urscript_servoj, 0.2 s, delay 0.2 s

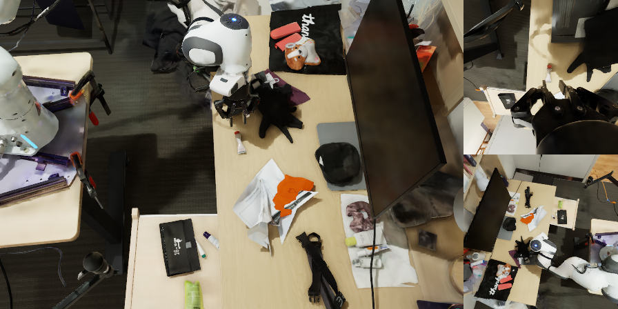R joints 48 50 -49 -110 34 142 67, 621 -34 103, 2 -25 -97, 99 13 -1, 38. Camera 524 -660 1140, 6 44 -90, 99 -10 1
servoj([0.8326, 0.8722, -0.8482, -1.9193, 0.5982, 2.4799, 1.1644])
rq_move(144)

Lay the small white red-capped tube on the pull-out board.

servoj([0.8127, 0.8748, -0.8258, -1.9101, 0.6007, 2.4837, 1.1678])
rq_move(145)
